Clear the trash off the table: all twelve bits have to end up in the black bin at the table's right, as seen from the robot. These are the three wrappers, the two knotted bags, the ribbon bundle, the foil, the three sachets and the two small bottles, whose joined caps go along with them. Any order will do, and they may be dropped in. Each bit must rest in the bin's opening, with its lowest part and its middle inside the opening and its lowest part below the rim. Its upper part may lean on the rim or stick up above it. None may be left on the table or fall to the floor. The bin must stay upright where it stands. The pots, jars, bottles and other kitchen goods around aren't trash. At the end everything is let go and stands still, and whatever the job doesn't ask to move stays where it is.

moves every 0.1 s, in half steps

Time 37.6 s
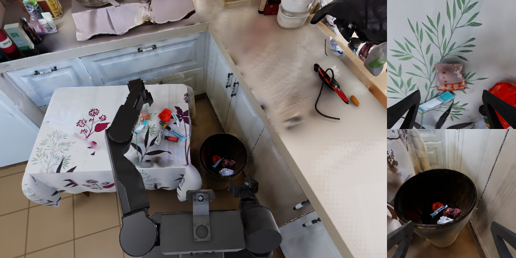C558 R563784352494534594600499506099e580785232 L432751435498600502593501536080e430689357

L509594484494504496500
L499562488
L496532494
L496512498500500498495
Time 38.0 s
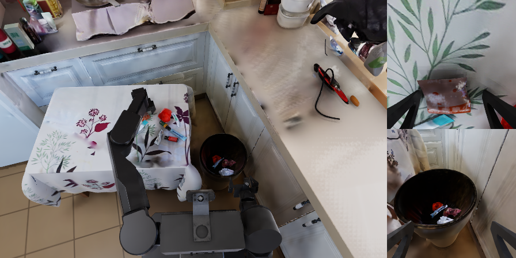C558 R563784352494534594600499506099e580785232 L433763433499600499594502535079e429695359

L500500500500500500495
L500500500500500500492
L498500502502500500492
L498500500500500500492
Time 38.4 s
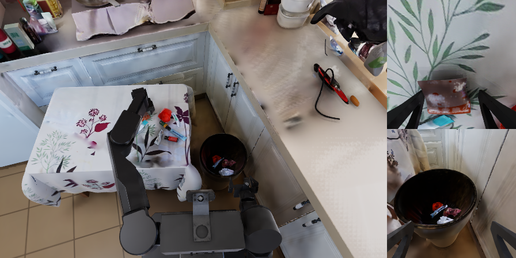C558 R563784352494534594600499506099e580785232 L433763433499600499594502535068e429695359

L498500498500500500492
L498500500500500500492
L498500498500500500492
L498500498500498500492
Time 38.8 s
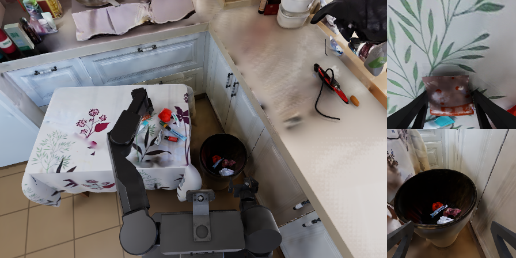C558 R563784352494534594600499506099e580785232 L433763433499600499594502535056e429695359

L500500498500500500492
L498500500500500500492
L498500500500500500492
L500500500500500500495
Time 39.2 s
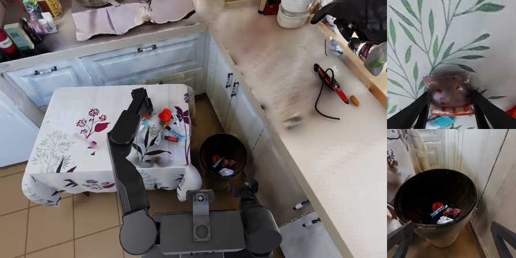C558 R563784352494534594600499506099e580785232 L433763433499600499594502535053e429695359

L500500500500500500495
L500500500500500500506
hold
hold
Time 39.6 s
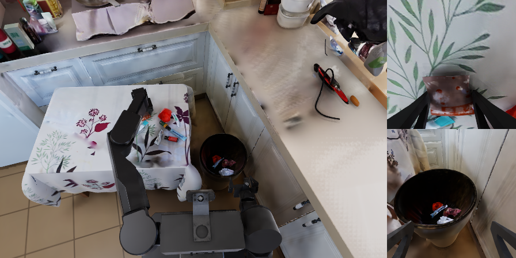C558 R563784352494534594600499506099e580785232 L433763433499600499594502535053e429695358

hold
L500472500
L500448500
L506414500
L510388502
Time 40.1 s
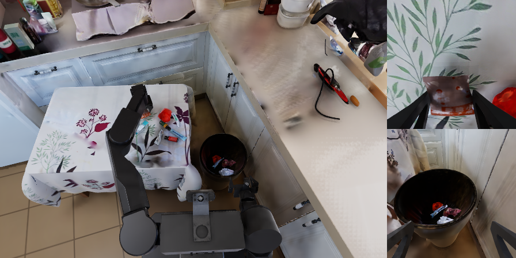C558 R563784352494534594600499506099e580785232 L433757433500600497593501536053e429692358

L516412501
L518450497
L516484493
L508500494e508490500
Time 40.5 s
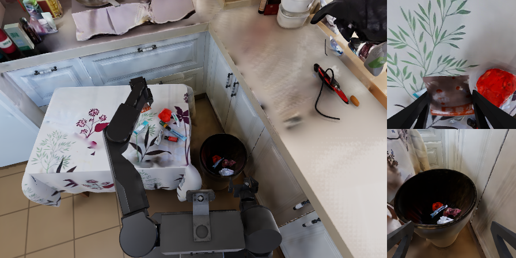C558 R563784352494534594600499506099e580785232 L436744432500600499593500536053e429684356

Le508490500
L498496500
L502488502
L504490502
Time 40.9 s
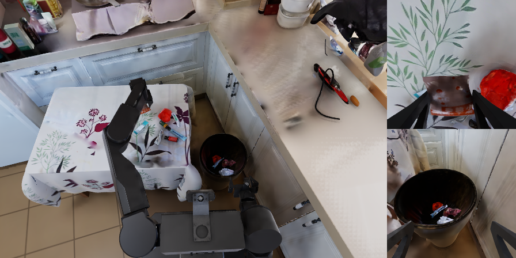C558 R563784352494534594600499506099e580785232 L435745432499600498593501536053e430684356

L506494500
L506498500
L504500500
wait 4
L537500490502508498500
L571500479506514498500
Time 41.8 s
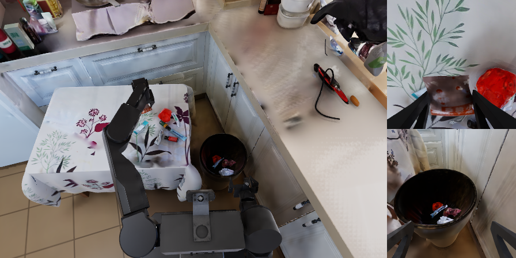C558 R563784352494534594600499506099e580785232 L440744432498600501594502534053e430682356

L614500459506526498500
L637500450508532496500
L647502445508534494500
L649504445508534496500
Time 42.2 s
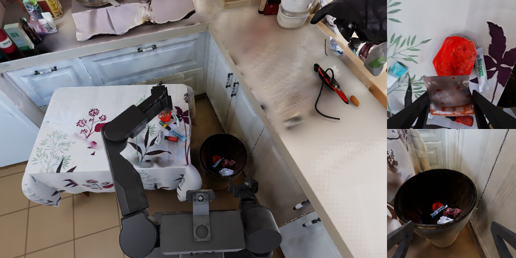C558 R563784352494534594600499506099e580785232 L465744424499600509599499516053e431679355

L653504445510534498500
L661502444510536496500
L657508443508534496500e549524520
L647520447508530496500e555536525
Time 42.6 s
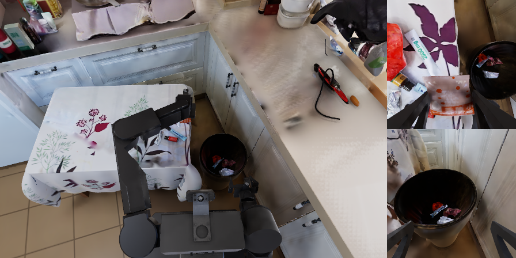C558 R563784352494534594600499506099e580785232 L495742416503598520600498494053e440679357

L649544445506532494500
L643558443506532498500
L639562447506530498500
L634564452508530498500
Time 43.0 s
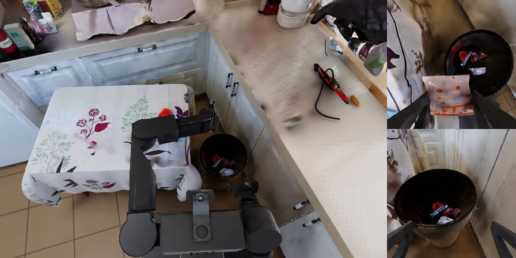C558 R563784352494534594600499506099e580785232 L524753406509596526596499472053e456688361

L628574454508528498500e583576514
L622580458508526498500e586582508
L592566462500518496500
L553540487500508498500
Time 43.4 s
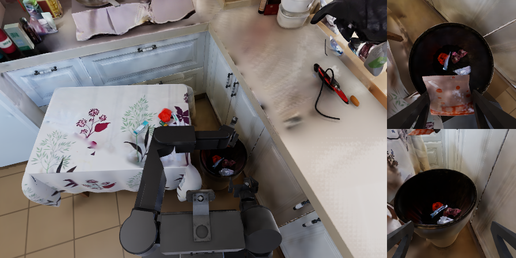C558 R563784352494534594600499506099e580785232 L548766395516595528588499453053e471699363

L512514511502498500526
L489508521502492500526
L489504518500496500516
L489504514
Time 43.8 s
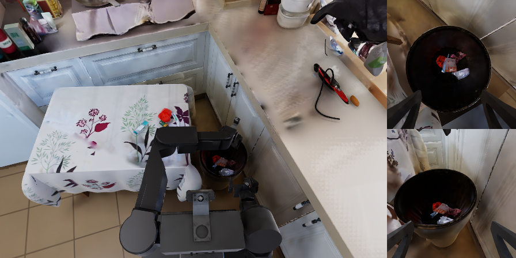C558 R563784352494534594600499506099e580785232 L549766395516594529588500452077e473700363

L487504515
L489504514500494500500
L489502512
L494502508
